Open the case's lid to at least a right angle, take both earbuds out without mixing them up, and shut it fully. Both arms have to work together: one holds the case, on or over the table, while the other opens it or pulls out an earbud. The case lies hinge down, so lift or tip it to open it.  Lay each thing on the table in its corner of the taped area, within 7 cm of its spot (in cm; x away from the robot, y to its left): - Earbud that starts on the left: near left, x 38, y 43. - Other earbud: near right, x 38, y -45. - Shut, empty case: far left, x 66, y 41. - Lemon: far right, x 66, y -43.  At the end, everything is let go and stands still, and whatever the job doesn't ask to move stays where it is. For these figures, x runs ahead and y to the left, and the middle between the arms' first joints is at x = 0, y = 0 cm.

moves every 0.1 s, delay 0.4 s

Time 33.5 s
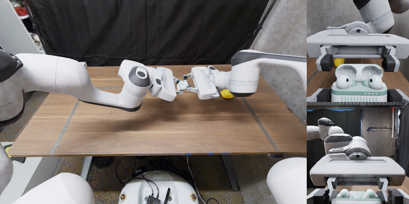C547 R536609382400508499499500600070e639555287 L533615381591542501501500400061e406553313

R524515492500500482500 L523516494500500512500
R520513493500500484500 L518513497500500510500
R515510495500500487500 L514510498500499508500
R508507497500500493500 L506506500500499505500
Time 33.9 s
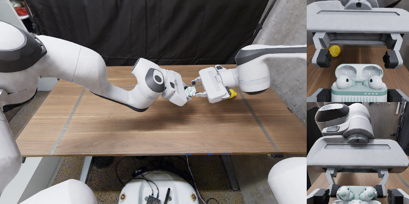C547 R547615378407537499499500600070e635539283 L543622377582557501501499400061e421543316

R507506498500500495500 L506505499501499504500
R507506498500500494500 L506505500500500504500
R509506498500500493500 L507506499500500504500
R506504498500500494500 L508503500500500504500
